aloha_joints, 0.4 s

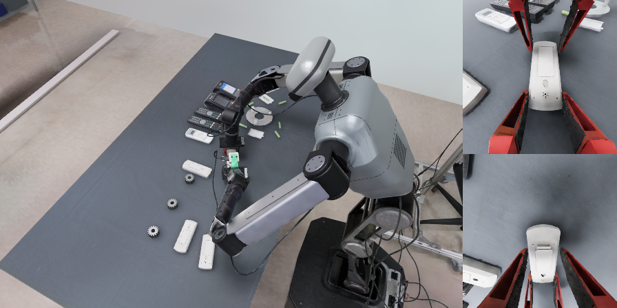R joints 19 166 -84 -24 -88 146, 408 -42 37, 0 -1 -100, -87 -48 0, 45. L joints 2 144 -63 73 40 -38, 370 26 13, 38 -67 -64, -87 -49 -1, 49. Camera 25 835 1167, 26 -59 -76, -91 -40 0
[0.027, 2.513, -1.096, 1.274, 0.690, -0.664, 0.49, 0.333, 2.905, -1.459, -0.411, -1.532, 2.549, 0.45]

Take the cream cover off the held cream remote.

[0.027, 2.513, -1.096, 1.274, 0.690, -0.664, 0.05, 0.329, 2.908, -1.460, -0.413, -1.525, 2.546, 0.45]
